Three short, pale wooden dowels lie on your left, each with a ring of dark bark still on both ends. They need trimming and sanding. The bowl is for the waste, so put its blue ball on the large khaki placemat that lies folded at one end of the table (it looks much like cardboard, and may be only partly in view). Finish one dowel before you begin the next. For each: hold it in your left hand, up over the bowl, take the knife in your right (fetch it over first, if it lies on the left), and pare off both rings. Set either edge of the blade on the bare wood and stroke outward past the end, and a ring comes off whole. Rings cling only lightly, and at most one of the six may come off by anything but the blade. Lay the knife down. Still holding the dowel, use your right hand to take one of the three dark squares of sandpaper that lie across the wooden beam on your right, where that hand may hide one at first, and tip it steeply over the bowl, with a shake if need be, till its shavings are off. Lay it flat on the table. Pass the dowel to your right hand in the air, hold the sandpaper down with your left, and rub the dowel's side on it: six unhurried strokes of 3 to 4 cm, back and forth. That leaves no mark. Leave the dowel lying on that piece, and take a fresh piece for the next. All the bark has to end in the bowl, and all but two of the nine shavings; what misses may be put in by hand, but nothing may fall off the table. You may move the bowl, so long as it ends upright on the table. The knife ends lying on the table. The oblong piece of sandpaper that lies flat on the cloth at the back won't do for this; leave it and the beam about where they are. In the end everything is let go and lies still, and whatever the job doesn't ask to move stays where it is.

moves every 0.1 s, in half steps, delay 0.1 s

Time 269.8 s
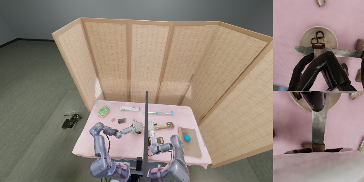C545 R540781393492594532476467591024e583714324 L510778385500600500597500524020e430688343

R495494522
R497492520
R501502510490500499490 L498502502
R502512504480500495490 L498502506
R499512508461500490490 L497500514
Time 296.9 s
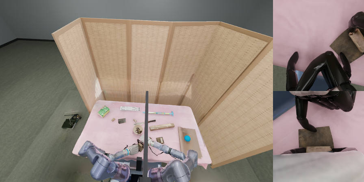C545 R517799350463585462428500570048e605722296 L496800337491600499599509513097e410714318

R511504509 L498502498
R504506504 L498502500
R502506500 L498502500
R502506500 L498502498
R502506498 L498502498
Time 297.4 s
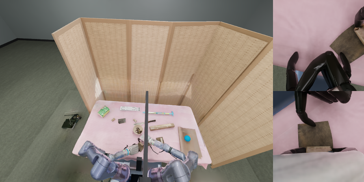C545 R518799351462584462429500570048e605723295 L496800337491600499599509513097e410714318

R502506498 L498502500
R504506498 L498502500
R504506498 L498502498
R502504500 L498502498
R502504500 L498502498
R504506498 L498502498
R504506498 L498502500
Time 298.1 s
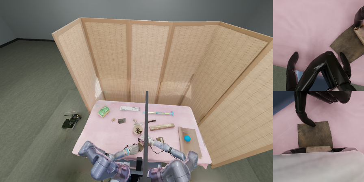C545 R518799351462584462429500570048e605723295 L496800337491600499599509513097e410714318

R504506498 L498502498
R504506498 L498502498
R504506498 L498502498
R504502498 L498504498
R504498498 L498504498
R497498490 L498504498
R491500483 L498504500
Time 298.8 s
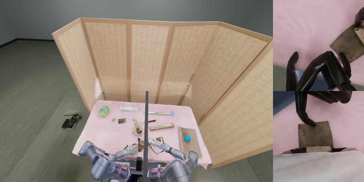C545 R517799350463585462429500570048e605722296 L496800337491600499599509513097e410714318

R487500479 L498504500
R487502481 L498504498
R487500479 L498504498
R487500479 L498502500
R487500479 L498502500
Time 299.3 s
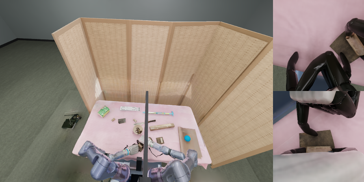C545 R514799345463585462429500570048e605721298 L496800337491600499599509513098e410714318

R487500481 L498504498
R500500496 L498504498
R511500511 L498502500
R517502521 L498502500
R517502519 L498504498
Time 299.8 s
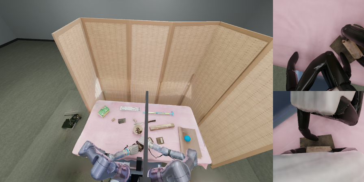C545 R514799345463585462428500570048e605721298 L496800337491600499599509513098e410714318

R517500519 L498504498
R515500519 L498502498
R515500519 L498502498
R515500517 L498504498
R504500504 L498504498
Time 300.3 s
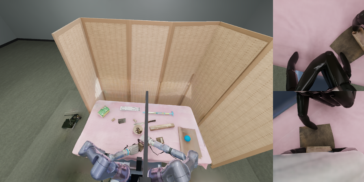C545 R518799350463585462429500570048e605722296 L496800337491600499599509513098e410714318

R493502486 L498504498
R486502477 L498504498
R486502477 L498504498
R485500479 L498504498
R485500479 L498504498
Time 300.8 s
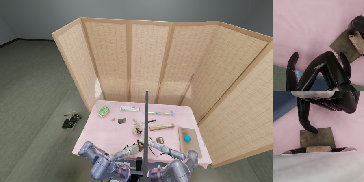C545 R515799345463585462429500570048e605722297 L496800337491600499599509513098e410714318

R487500479 L498504498
R489502479 L498504498
R500500496 L498504498
R509500511 L498504498
R515500519 L498504498
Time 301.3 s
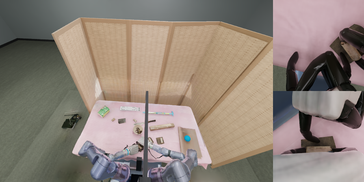C545 R514799344463585462428500570048e605721297 L496800337491600499599509513098e410714318

R517502519 L498504498
R517500519 L498504498
R517500519 L498504498
R517500519 L498504498
R515500519 L498504498
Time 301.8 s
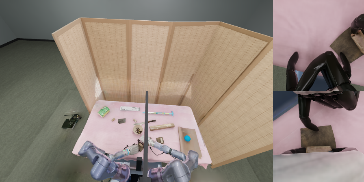C545 R518799349463585462428500570048e606722296 L496800337491600499599509513098e410714318

R504502504 L498504498
R491502487 L496504498
R484502477 L498504498
R484502473 L498504498
R486502477 L496504498
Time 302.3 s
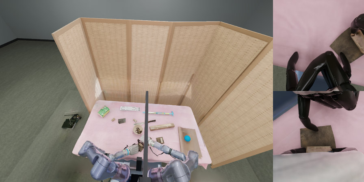C545 R516799346463585462429500570048e606722296 L496800337491600499599509513098e410714318

R486502477 L496504498
R486502477 L498504498
R486500477 L498502498
R497500492 L498502498
R511500509 L498504498
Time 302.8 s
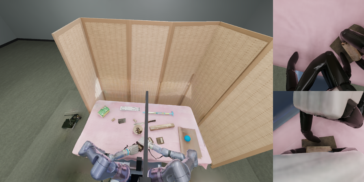C545 R514799343463584461428500570048e606721297 L496800337491600499599509513098e410714318

R517502519 L498504498
R517502519 L496504498
R513500513 L498504498
R511500511 L498502498
R506500506500502500514 L496504498
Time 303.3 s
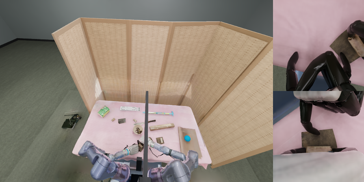C545 R516799346463585462428500570048e606722296 L496800337491600499599509513098e410714318

R504498502500502500509 L498504498
R502498500500502500518 L498502498
R500498500500500500515 L498502498
R500498500500500500509 L498504498
L496504498
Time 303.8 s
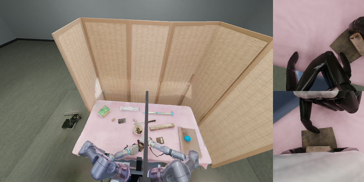C545 R517799347463585462429500571059e606721296 L496800337491600499599509513098e410714318

L496504498
L498502498
L498502498
L498504498
L498504498
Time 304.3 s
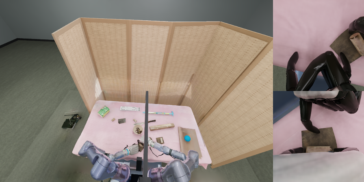C545 R517798346462585462429500571059e608718297 L496800337490600499599510513098e409711318

L498502498
L498502498
L498504498
L498504498
L498502498
L496502498
R502486500 L496488498
R504472502 L494474496
R527446512 L475444490
R547426521 L459420483
R568428532 L436424474
R576438535 L426434469
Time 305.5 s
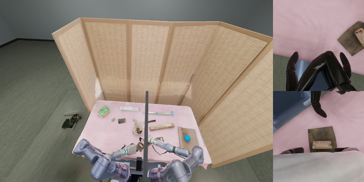C545 R525785350462584462429500571059e613709299 L487787333490600498599510513098e403702317

R562462526 L442456476
R541476517 L465470486
R518490505 L488482493
R508498503 L500492498
L506494500
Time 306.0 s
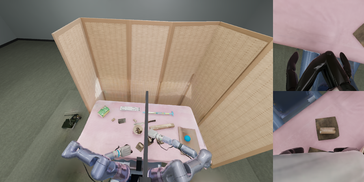C545 R534779354462585462429500571059e618704294 L477781329489599498599511513098e395691311

L506494500
L506494500
L506494500
L504496502
L502498502
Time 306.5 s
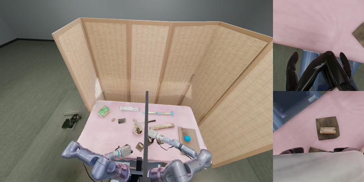C545 R534779354463585462429500571059e618704293 L478781329490599498599510513098e395691311

hold
hold
hold
hold
hold
hold
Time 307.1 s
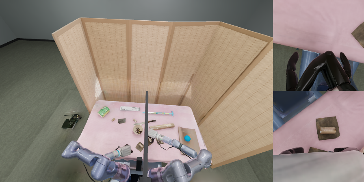C545 R534779354463585462429500571059e618704293 L478780329490600499599510513098e395691311

hold
hold
hold
hold
hold
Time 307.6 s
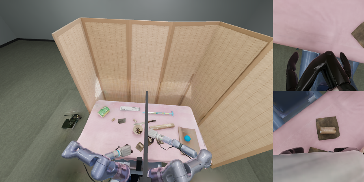C545 R534779354463585462429500571060e618704293 L478780329490600499599510513098e395691311

hold
hold
hold
hold
hold
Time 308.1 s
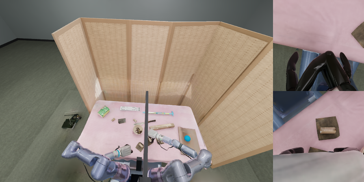C545 R534779354463585462429500571060e618704293 L478780329490600499599510513098e395691311

done
